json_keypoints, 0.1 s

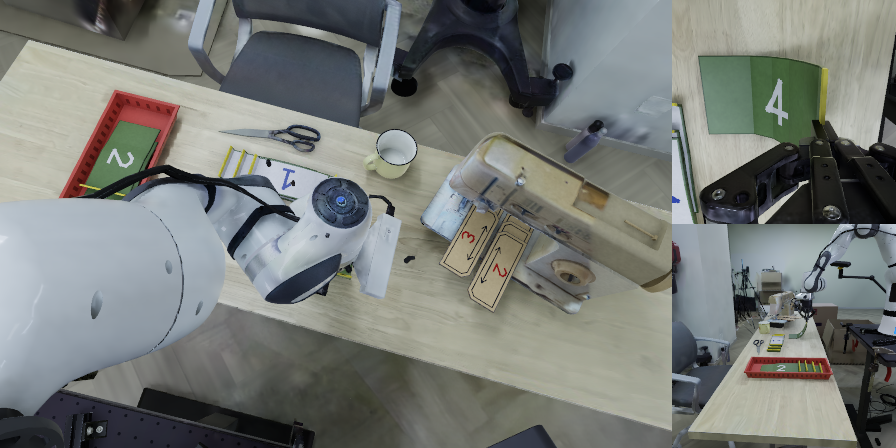R 487 -240 120, -1 0 -100, -100 5 1, 4. Camera 302 -248 910, 34 1 -94, 21 -98 6
{"arm": {"points": [487.9, -240.5, 240.2, 498.5, -241.1, 120.1, 474.9, -239.9, 120.4]}}

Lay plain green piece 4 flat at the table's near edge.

{"arm": {"points": [463.3, -238.4, 214.7, 472.9, -238.9, 94.7, 452.9, -238.0, 94.8]}}
